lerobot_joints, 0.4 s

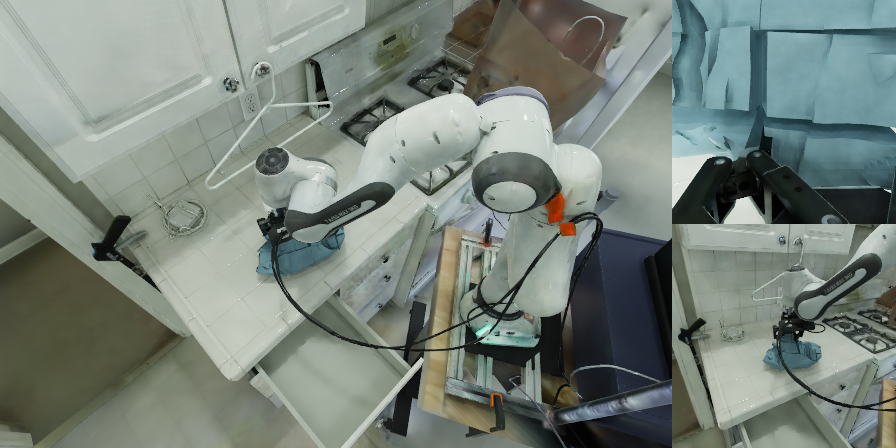R joints 3 14 -3 -119 -11 139 57, 603 -26 84, 9 -14 -99, 75 66 -3, 70. Camera 314 468 955, 15 -53 -84, -96 -27 0
{"j1.pos": 2.9, "j2.pos": 14.1, "j3.pos": -3.4, "j4.pos": -119.2, "j5.pos": -11.1, "j6.pos": 138.5, "j7.pos": 57.2, "grip.pos": 80}

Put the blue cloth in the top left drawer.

{"j1.pos": 5.9, "j2.pos": -1.8, "j3.pos": 0.1, "j4.pos": -126.1, "j5.pos": -10.4, "j6.pos": 131.1, "j7.pos": 53.8, "grip.pos": 34}
